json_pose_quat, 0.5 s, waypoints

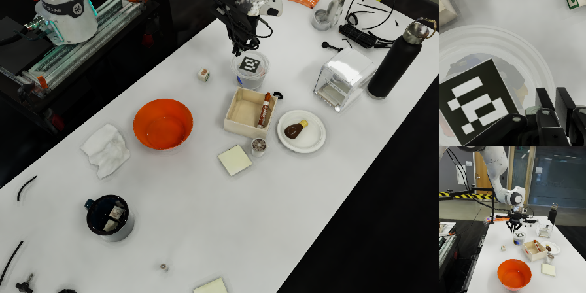R 504 217 99, -10 -14 -99, -97 22 7, 10. Camera 886 -445 903, -26 38 -89, 82 57 1
{"arm": {"position": [0.504, 0.217, 0.099], "rotation": [0.083, 0.625, -0.776, 0.024], "gripper": 0.010}}

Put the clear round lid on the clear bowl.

{"arm": {"position": [0.511, 0.226, 0.108], "rotation": [0.001, 0.629, -0.778, 0.001], "gripper": 0.000}}
